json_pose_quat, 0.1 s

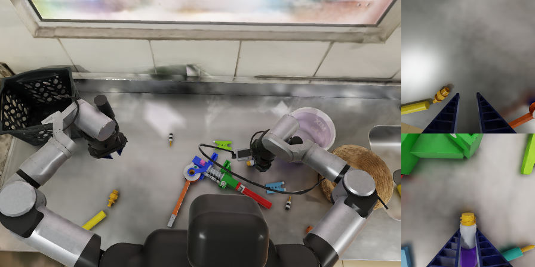R 398 -186 16, -3 19 -98, 99 16 0, 21. L 367 330 143, 3 2 -100, 50 -87 0, 27. Camera 7 32 1181, 40 0 -92, 3 -100 1
{"right": {"position": [0.398, -0.186, 0.016], "rotation": [0.073, -0.645, -0.758, -0.061], "gripper": 0.021}, "left": {"position": [0.367, 0.330, 0.143], "rotation": [0.004, -0.966, -0.257, -0.016], "gripper": 0.027}}

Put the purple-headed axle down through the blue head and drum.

{"right": {"position": [0.398, -0.186, 0.023], "rotation": [0.073, -0.644, -0.759, -0.061], "gripper": 0.000}, "left": {"position": [0.367, 0.318, 0.152], "rotation": [0.002, -0.960, -0.279, -0.005], "gripper": 0.046}}
